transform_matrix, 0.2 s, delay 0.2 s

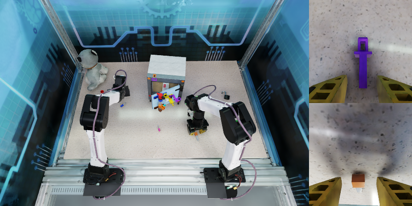R 225 -190 17, -30 -5 -95, 18 -98 0, 40. L 518 256 22, 65 9 -75, 14 -99 0, 35. Camera -151 34 984, 51 1 -86, 0 -100 -1
right matrix: 0.938 0.183 -0.295 0.225 0.175 -0.983 -0.054 -0.190 -0.300 -0.001 -0.954 0.017; gripper: 0.040
left matrix: 0.747 0.142 0.650 0.518 0.108 -0.990 0.093 0.256 0.656 0.001 -0.755 0.022; gripper: 0.035

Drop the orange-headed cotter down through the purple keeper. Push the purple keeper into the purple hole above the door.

right matrix: 0.938 0.189 -0.290 0.228 0.183 -0.982 -0.051 -0.189 -0.294 -0.005 -0.956 0.013; gripper: 0.041
left matrix: 0.736 0.139 0.662 0.523 0.106 -0.990 0.090 0.255 0.668 0.004 -0.744 0.024
